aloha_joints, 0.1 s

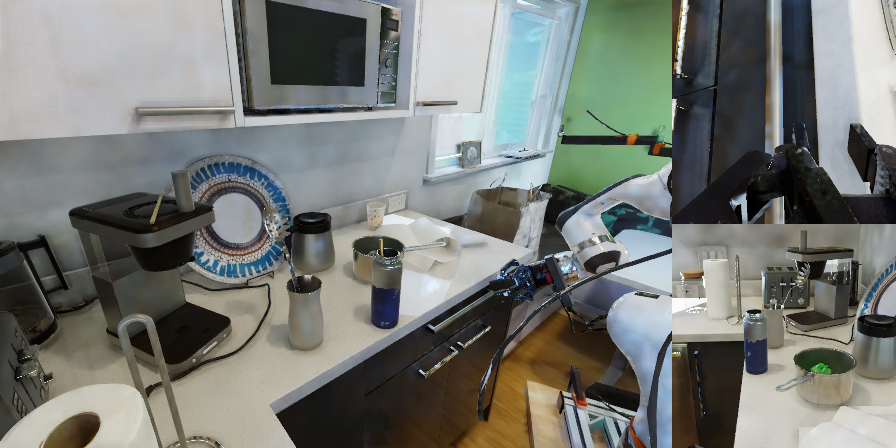R joints 58 -34 -140 -123 53 123 -29, 259 -482 -13, 87 21 -45, 49 -27 83, 34. Camera 324 543 550, 41 -84 -36, -90 -43 -1
[1.009, -0.601, -2.440, -2.151, 0.924, 2.155, -0.500, 0.38]

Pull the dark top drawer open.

[0.987, -0.656, -2.442, -2.174, 0.982, 2.263, -0.623, 0.39]
